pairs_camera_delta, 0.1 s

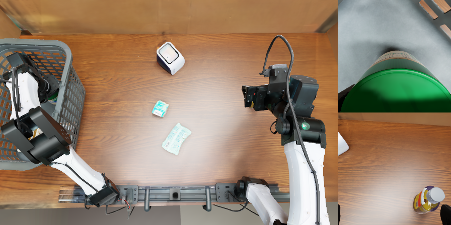R 294 -82 692, -8 -50 86, 99 -9 4, 95. L -488 -81 873, -20 13 97, 73 -64 23, 68. Camera 896, 0 -33 -95

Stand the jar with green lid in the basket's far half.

R: position x=+0 y=+0 z=+0 rotation rx=+0.1 ry=+0.0 rz=+0.1 grip=+1 | L: position x=+2 y=+4 z=+6 rotation rx=-0.6 ry=+1.2 rz=+0.1 grip=-6
